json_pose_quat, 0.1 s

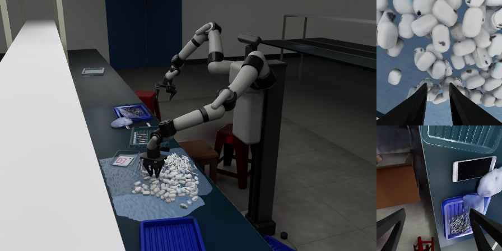R 286 -532 189, 21 -13 -97, 97 -10 23, 84. L 561 219 64, 0 0 -100, -68 73 0, 29. Camera 928 1629 824, -33 -88 -34, -94 35 0
{"right": {"position": [0.286, -0.532, 0.189], "rotation": [0.122, 0.739, 0.661, 0.034], "gripper": 0.084}, "left": {"position": [0.561, 0.219, 0.064], "rotation": [0.000, 0.366, -0.931, 0.000], "gripper": 0.029}}

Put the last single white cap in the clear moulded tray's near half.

{"right": {"position": [0.287, -0.532, 0.190], "rotation": [0.122, 0.739, 0.662, 0.034], "gripper": 0.085}, "left": {"position": [0.560, 0.221, 0.050], "rotation": [-0.002, 0.370, -0.929, 0.001]}}
